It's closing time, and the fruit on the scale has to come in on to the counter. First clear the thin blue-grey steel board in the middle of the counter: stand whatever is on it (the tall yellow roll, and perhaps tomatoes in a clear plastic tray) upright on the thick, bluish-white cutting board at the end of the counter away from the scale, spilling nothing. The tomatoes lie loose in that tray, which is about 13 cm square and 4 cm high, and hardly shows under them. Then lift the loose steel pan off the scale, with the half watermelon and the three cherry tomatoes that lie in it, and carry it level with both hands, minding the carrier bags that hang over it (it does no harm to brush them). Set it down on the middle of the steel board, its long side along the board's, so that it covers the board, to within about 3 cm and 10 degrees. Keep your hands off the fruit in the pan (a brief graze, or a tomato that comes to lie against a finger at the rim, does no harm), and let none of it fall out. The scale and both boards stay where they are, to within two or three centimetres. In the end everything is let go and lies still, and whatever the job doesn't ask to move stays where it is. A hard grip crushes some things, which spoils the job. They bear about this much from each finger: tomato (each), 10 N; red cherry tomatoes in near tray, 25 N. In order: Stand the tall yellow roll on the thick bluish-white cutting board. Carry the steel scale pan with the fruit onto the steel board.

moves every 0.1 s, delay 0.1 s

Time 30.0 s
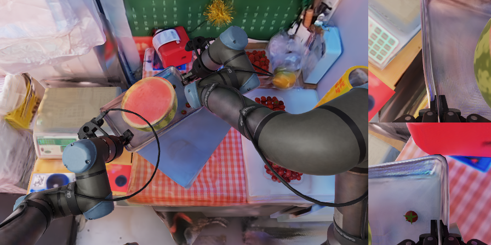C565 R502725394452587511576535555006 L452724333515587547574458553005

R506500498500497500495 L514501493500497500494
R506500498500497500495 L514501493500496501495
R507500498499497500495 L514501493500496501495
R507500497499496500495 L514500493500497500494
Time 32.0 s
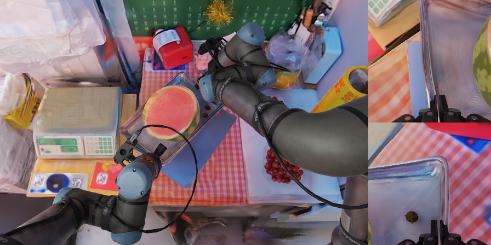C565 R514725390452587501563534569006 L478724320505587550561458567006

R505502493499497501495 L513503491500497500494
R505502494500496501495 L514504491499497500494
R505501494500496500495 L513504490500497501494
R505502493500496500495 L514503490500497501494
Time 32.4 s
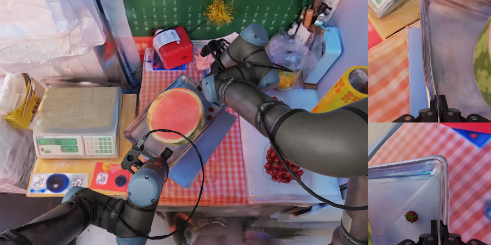C565 R516725388451587499560535572006 L483725317503586550559458569005

R505502493499497500495 L512503490500497501494
R505502493499497500495 L512503491499497500494
R504502492499497500494 L512503490499497500495
R504502492500497501495 L512504489499497500495
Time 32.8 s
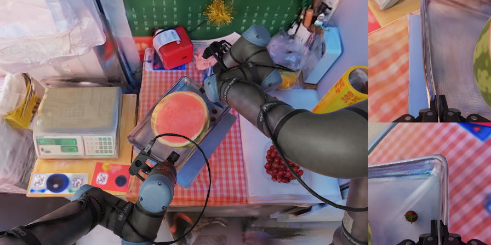C565 R519726386452587497558535574006 L487725314501586550556458571005

R504503491500497501494 L513504489500497501495
R504503492500497501494 L512504490500497501495
R504502492500496500494 L513504490500497501495
R504502492499496500494 L512503490500497500495
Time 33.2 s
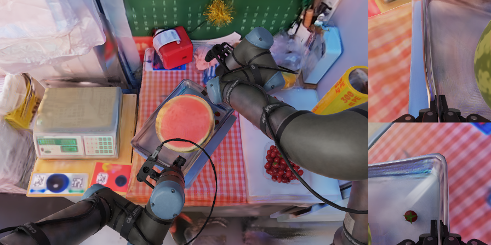C565 R521727384451587496555534576006 L492726310499586550554458573005

R504502491499497500494 L512503490500497500495
R502504494 L507505494
R500505497 L502507497
R499506499 L499508500
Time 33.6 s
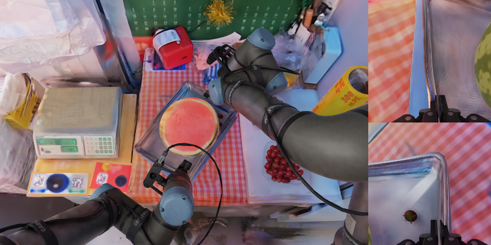C565 R522727382452587494553535577006 L496727307498586550551458575005

R499508498 L498507499
R499508498 L498507499
R499507498 L498506499
R499505498500499500517 L499504499499500501518
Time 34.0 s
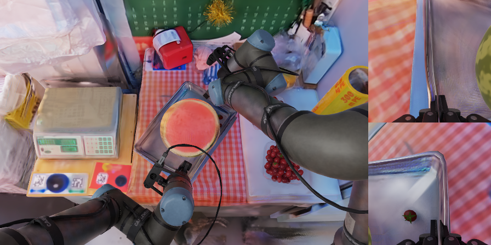C565 R522729382452587494553535578006 L496729307498586550551458575005

R499503498500499500517 L499502499499500501518
R499501498500500500517 L499500499499500501518
R499500497499500500505 L498499499500500500508
R499496498 L498495498
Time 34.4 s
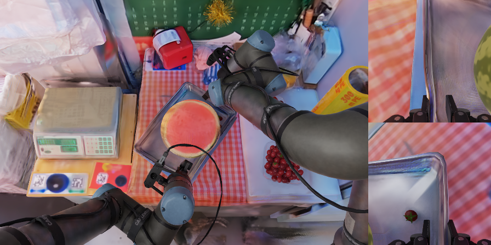C565 R522729382452587495553534578023 L496729307497587550551458575023

R500494499 L497493496
R502485503 L495485493
R504479505 L494479492
R504474506 L493474491
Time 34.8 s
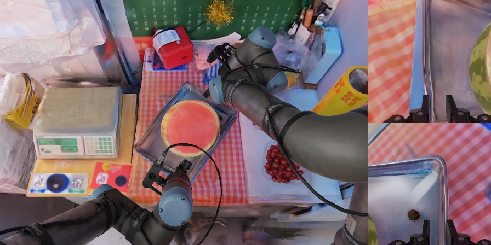C565 R523725383452587494553534578023 L495725306498586550551458575023

R504474505 L494475491
R503478504 L494478493
R503482504 L495483494
R501492501 L497491496
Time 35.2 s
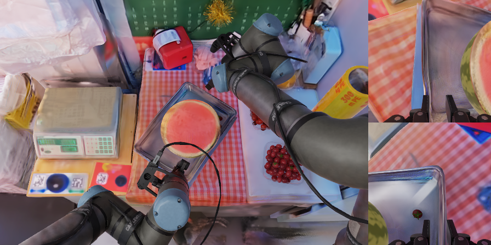C565 R525716385452587494553534578023 L493715304498586550551458575023

R500498500 L498498497
R499502498 L499502499
R499502498 L498502499
R499502498 L499502499
R499502498 L499502499
R499502498 L499502499
R499502499 L499502499
R499502499
R500502499
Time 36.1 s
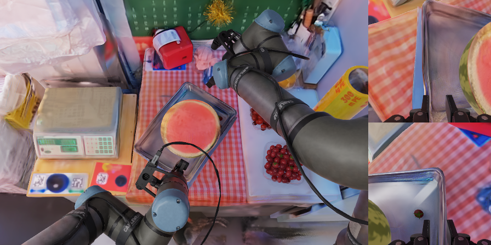C565 R525714386452587494553534578023 L493714303497587550551458575023

hold
hold
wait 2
R499501506503498500477
R498502512506497499477
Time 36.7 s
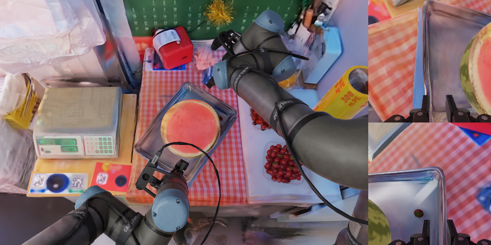C565 R525714386452587494552535578022 L493714303497587550551458575023

R497502517508496498479
R497502518508496497495
R498501515507496498500
R498502515507496498500
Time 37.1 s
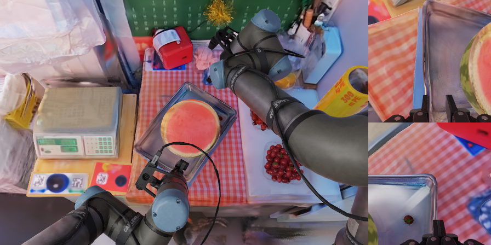C565 R524715391454589499549526583000 L493714303497587550551458575023

R498501516508496498500
R498502518508495498500
R498501518508495498500
R498501515507496498500
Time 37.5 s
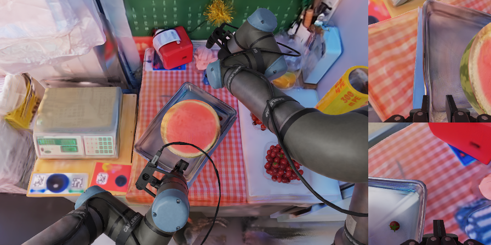C565 R523716396456590505545518588000 L493714303497587550551458575023

R498501516508496498500
R498502516508496498500
R498503517508495498500
R497502517508496498500
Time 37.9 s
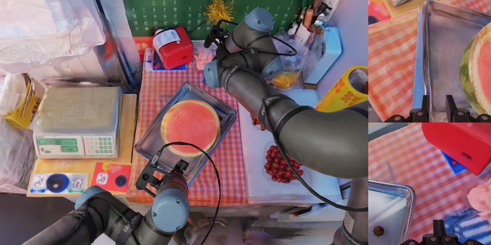C565 R522717402457590511540508591000 L493714303497587550551458575023

R498501515507496498500
R498501516507496498500
R498501516508496498500
R497501518508496498500
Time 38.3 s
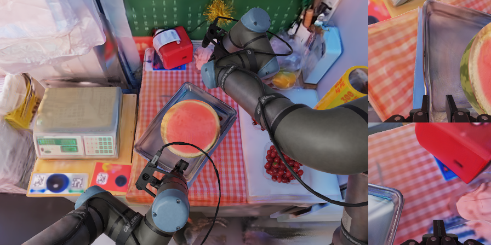C565 R522717407459590517536499593000 L493714303497587550551458575023

R498501517508496498500
R498502515507496498500
R498501515508496498500
R498501516508496498500
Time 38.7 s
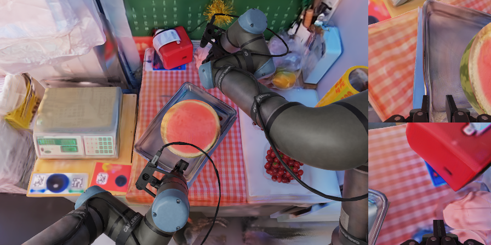C565 R521718413460589523531489595000 L493714303497587550551458575023

R498501518508495497500
R498502518508495497500
R497501516507496498500
R498501515507497499500
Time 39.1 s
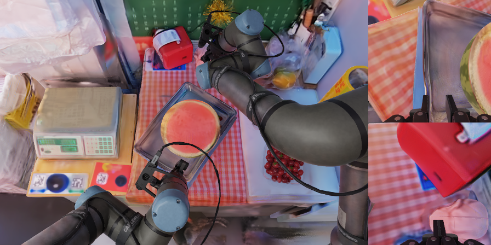C565 R520719418461587529525479595000 L493714303497587550551458575023

R498501514507497499500
R498501514507496498500
R498501513506496498500
R498500513505497498500
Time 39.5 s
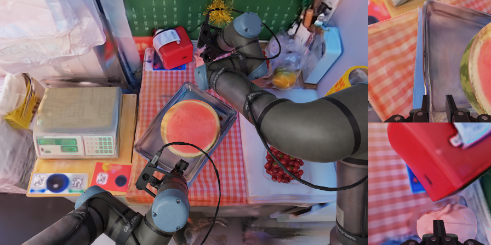C565 R519720423461585535520471594000 L493714303497587550551458575023

R499501511505497499500
R499500509504498499500
R499500508504498499500
R500500508504499499500
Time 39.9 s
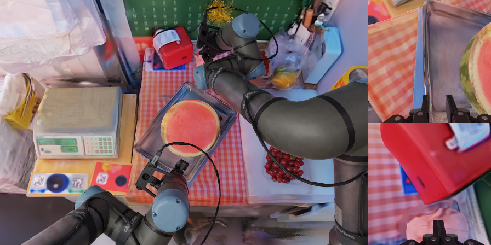C565 R518720427461584538516466593000 L493714303497587550551458575023

R499500508504498499500
R499500507503498499500
R499501506503498499500
R500500506503499499500
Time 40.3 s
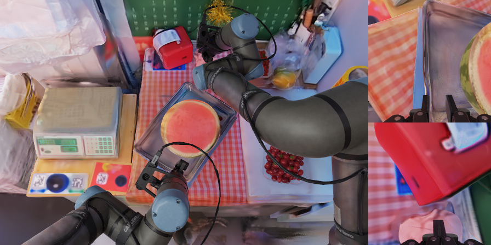C565 R518720429461583540514462591000 L493714303497587550551458575023

R500500505
R500500505502499499500
R499499505
R500499505
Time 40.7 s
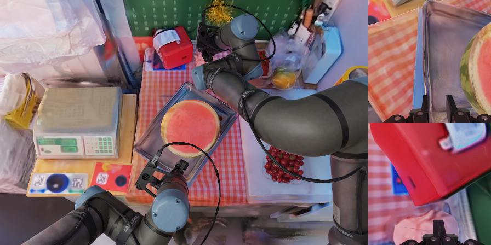C565 R518721431461582542512459591000 L493714303497587550551458575023

R500500504502499500500
R500500503
R500500503
R501500503501500499500
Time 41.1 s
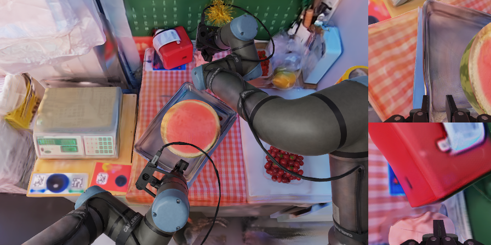C565 R517721432461581543511457590000 L493714303497587550551458575023

R501500504
R501500504502499499500
R499500504
R499499504
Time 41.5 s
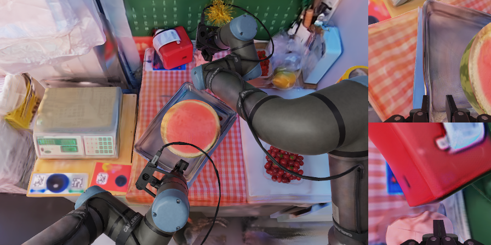C565 R518721433461581544510456589000 L493714303497587550551458575023

R500499504502500500500
R500499503
R501500502
hold
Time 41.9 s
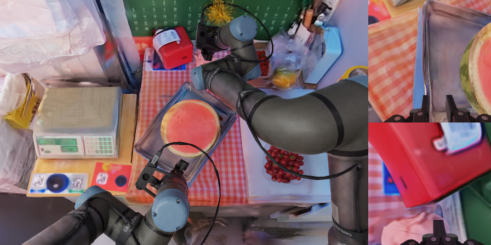C565 R517721434461580545510454588000 L493714303497587550551458575023

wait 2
R497500502
R493501504
R490502505
R490503505
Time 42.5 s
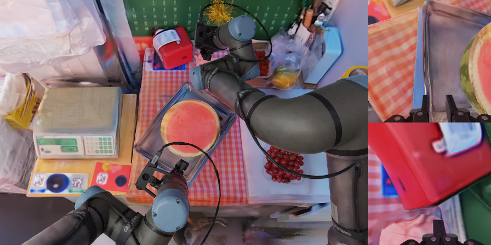C565 R516721435461580546509454588000 L493714303497587550551458575023

R490503505
R490503505
R490503504500499500500
R493502503
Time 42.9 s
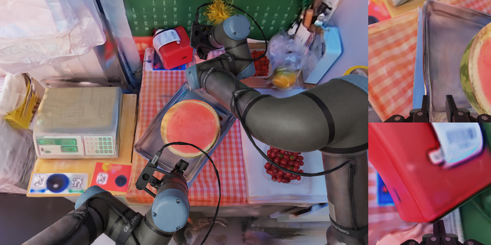C565 R513722436461580546509454588000 L493714303497587550551458575023

R493502500
R491501497
R488502495
R492502496
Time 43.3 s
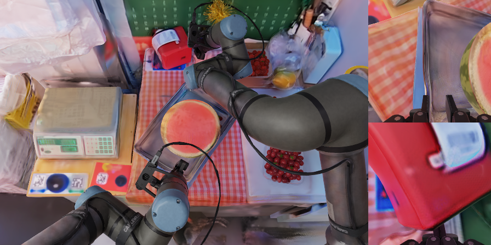C565 R510723437461580546509454588000 L493714303497587550551458575023

R493501495
R494500494
R492500493
R493497494
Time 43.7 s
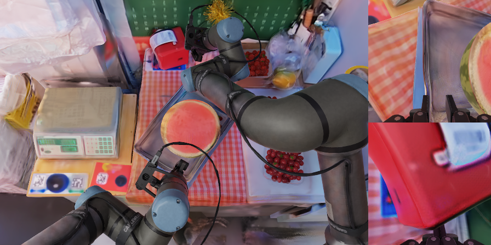C565 R508724435461580545509454589000 L493714303497587550551458575023

R494497495
R494497495
R494497496
R494498496
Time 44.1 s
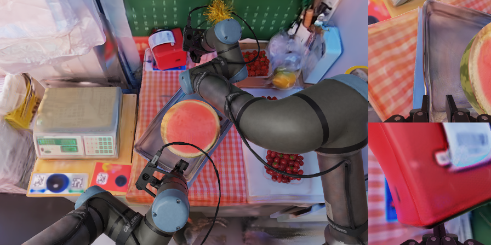C565 R506723433461580545509454589000 L493714303497587550551458575023

R495498496
R495498496
R495497497
R495497497
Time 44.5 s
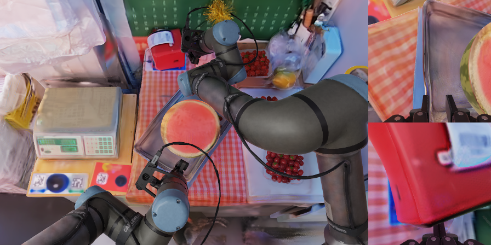C565 R505724432461580545509454589000 L493714303497587550551458575023

R496497498
R496497498
R497498498
R497498498
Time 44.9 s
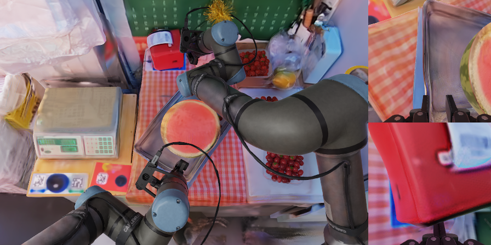C565 R504723432461580545509454589000 L493714303497587550551458575023

R497497498
R496497498
R496497498
R496498498
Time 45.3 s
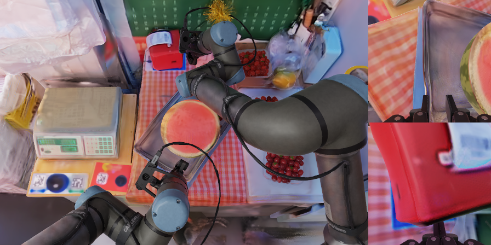C565 R503723431461580545509454588000 L493714303497587550551458575023

R496498498
R496498498
R497498498
R497497498
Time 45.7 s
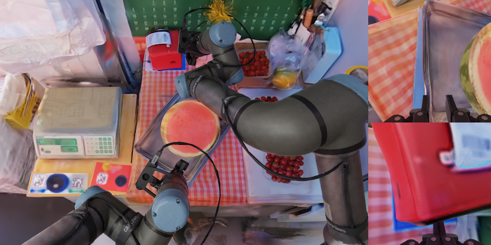C565 R502724431461580545509454588000 L493714303497587550551458575023

R498497498
R498497499
R499498500
R499498500
R499498500
R499498500
hold
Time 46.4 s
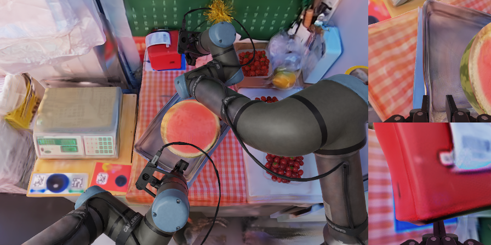C565 R502723430461580545509454588000 L493714303497587550551458575023

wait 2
R501500500
R502500501
R503500501501500499500
R504500501
R505501501
R504502501
R505502501500500499500
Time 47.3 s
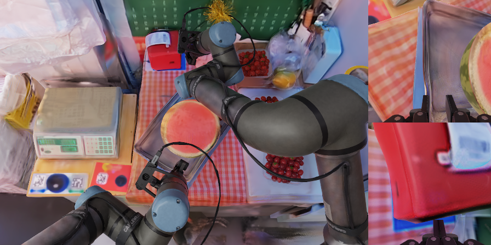C565 R502722431461580546508453588000 L493714303497587550551458575023

R505502501
R505502501
R506502502500500498500
R506502502
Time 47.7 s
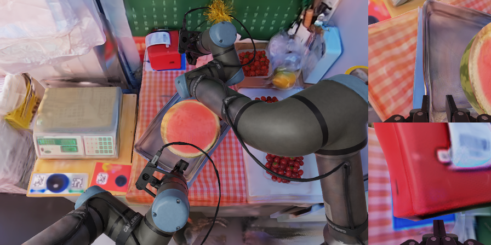C565 R503723431462580546508453588000 L493714303497587550551458575023

R506502502
R506502501
R506502502
R506502501500500499500
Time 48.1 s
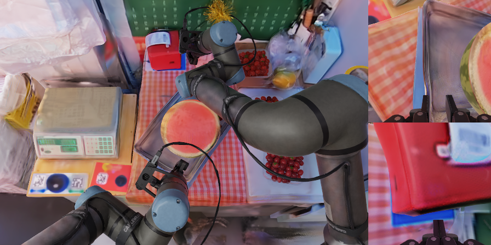C565 R504723431462580546507453588000 L493714303497587550551458575023

R505502501
R506502501
R506502501499500499500
R506502502
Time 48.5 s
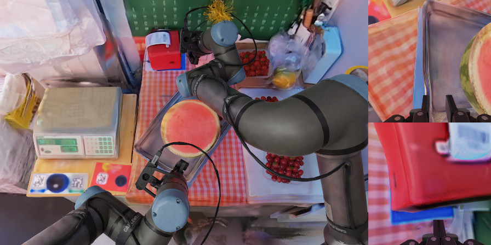C565 R505723431463581546506453588000 L493714303497587550551458575023

R505502502500499498500
R505502502
R506503501
R506503501
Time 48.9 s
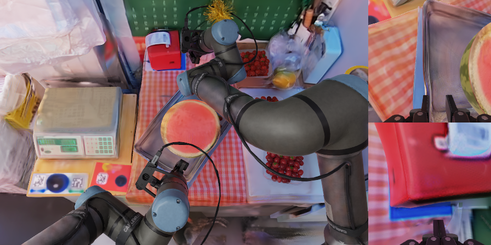C565 R506723432463581546505452588000 L493714303497587550551458575023

R506503501
R506503501
R505503501
R506503501500500498500
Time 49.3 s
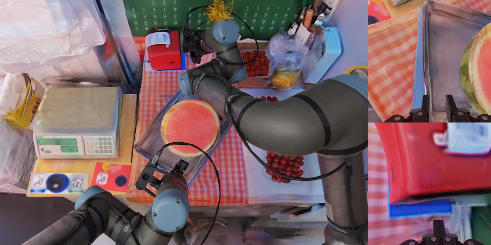C565 R507723432463581546505452588000 L493714303497587550551458575023

R505503501
R506503501
R505502501
R505502501
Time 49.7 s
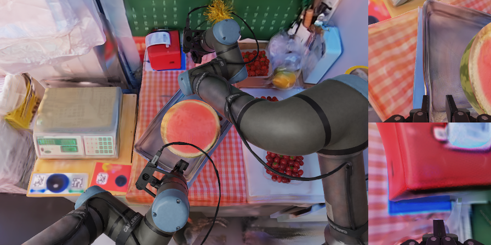C565 R508723432464581546504452588000 L493714303497587550551458575023

R506502501
R505502501500500499500
R506503502
R505503501500499498500
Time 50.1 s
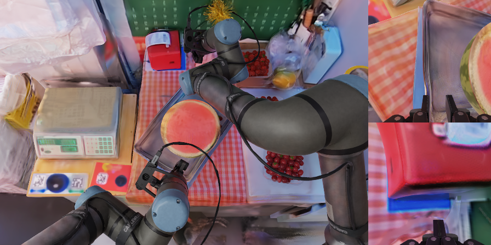C565 R509723433465581546504452588000 L493714303497587550551458575023

R506502502
R506503501
R506502502
R506503501
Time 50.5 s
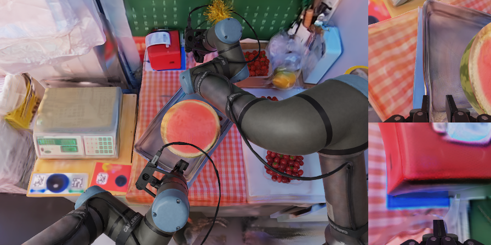C565 R509723433465582546502452588000 L493714303497587550551458575023

R505503501
R505504501499500498500
R505504501
R506504501
